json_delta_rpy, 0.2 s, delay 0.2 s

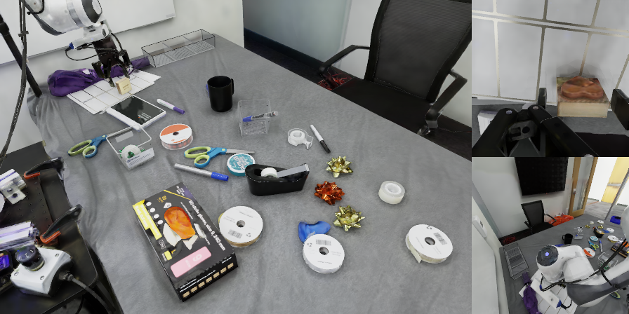R 503 432 51, 6 -17 -98, 94 33 0, 69. Camera 265 -724 608, 40 62 -67, 81 -58 -5

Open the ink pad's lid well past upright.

{"arm": {"position": {"x": -0.1, "y": -4.7, "z": 12.4}, "rotation": {"roll": 0.1, "pitch": 0.5, "yaw": -0.4}, "grip": 0.90}}
